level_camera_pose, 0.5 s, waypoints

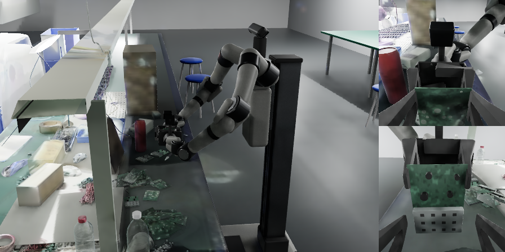R -100 714 1784, 9 1 -100, -100 -3 -9, 76. L -94 670 1762, -9 0 100, 100 1 9, 54. Camera 828, 0 34 94, 100 0 0
R475678696509501400400497491076 L477667690491500600600501509054

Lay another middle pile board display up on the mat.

R475679694509502400400497491047 L477667690491500600600501509044
